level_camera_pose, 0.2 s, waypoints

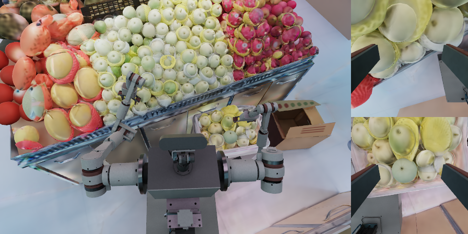R 411 1247 608, -2 97 25, 100 2 1, 78. L -323 1169 722, -22 97 10, 93 24 -26, 78. Camera 2222, -1 89 46, 100 2 0
R603812402498597525600502501078 L419792431478597510593524474078

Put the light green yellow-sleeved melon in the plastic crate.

L435791437467592521581539457078
